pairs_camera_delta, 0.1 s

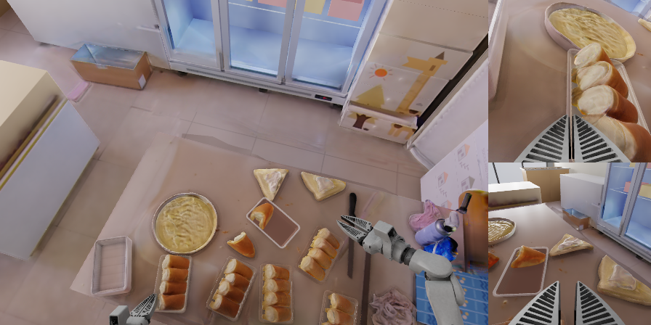R 371 221 1143, -60 -30 74, 72 -61 34, 19. L -344 517 1157, 25 -28 93, 95 -13 -29, 3. Camera 1294, 0 -49 -87

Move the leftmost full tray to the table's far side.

R: grip=+1 | L: position x=+0 y=-13 z=-22 rotation rx=+0.0 ry=+0.1 rz=-0.1 grip=-3
